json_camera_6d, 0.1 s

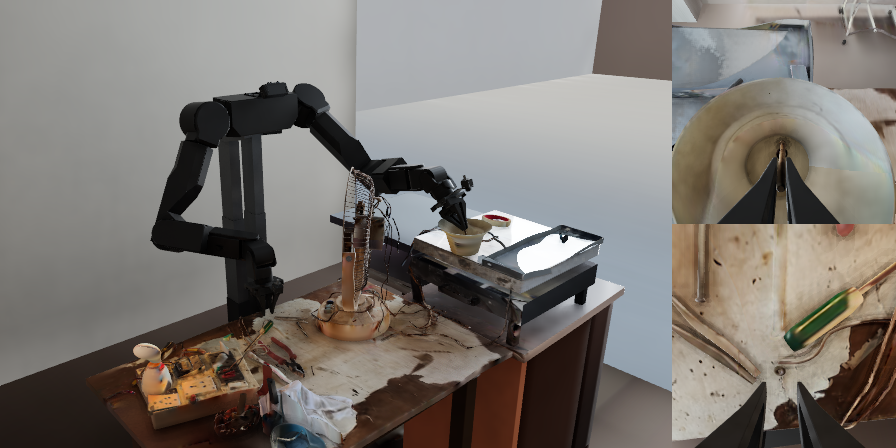R -202 256 1840, 10 97 20, -85 19 -50, 24. L 367 6 1798, 47 85 -24, -74 23 -63, 7. Camera 904, 0 -94 -34
{"right": {"position": [-0.202, 0.256, 1.840], "rotation": [0.526, 0.119, -0.842, -0.845, 0.188, -0.501], "gripper": 0.024}, "left": {"position": [0.367, 0.006, 1.798], "rotation": [0.480, -0.473, -0.739, -0.742, 0.231, -0.630], "gripper": 0.007}}

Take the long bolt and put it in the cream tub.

{"right": {"position": [-0.203, 0.265, 1.844], "rotation": [0.528, 0.121, -0.841, -0.844, 0.187, -0.503], "gripper": 0.024}, "left": {"position": [0.367, 0.006, 1.798], "rotation": [0.479, -0.474, -0.739, -0.742, 0.231, -0.630], "gripper": 0.020}}
